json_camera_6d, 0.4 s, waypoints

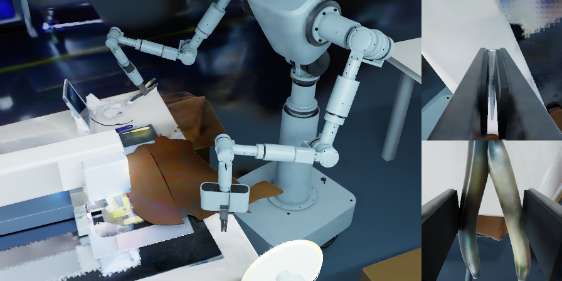R -327 -245 2539, 37 61 70, -48 -52 71, 48. L 46 295 1799, 0 81 58, -100 -6 8, 4. Base. Head -15 53. Camera 1367, 0 -81 -59
{"right": {"position": [-0.327, -0.245, 2.539], "rotation": [-0.795, 0.598, -0.102, -0.481, -0.520, 0.706], "gripper": 0.048}, "left": {"position": [0.046, 0.295, 1.799], "rotation": [-0.096, 0.580, -0.809, -0.995, -0.056, 0.078], "gripper": 0.004}, "base": [0.000, 0.000, 0.000], "head": [-0.259, 0.919]}

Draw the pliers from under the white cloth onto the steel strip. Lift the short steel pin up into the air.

{"right": {"position": [-0.319, -0.263, 2.528], "rotation": [-0.842, 0.506, -0.186, -0.472, -0.523, 0.710], "gripper": 0.004}, "left": {"position": [0.046, 0.278, 1.795], "rotation": [-0.096, 0.580, -0.809, -0.995, -0.056, 0.078], "gripper": 0.000}, "base": [0.000, 0.000, 0.000], "head": [-0.252, 0.917]}
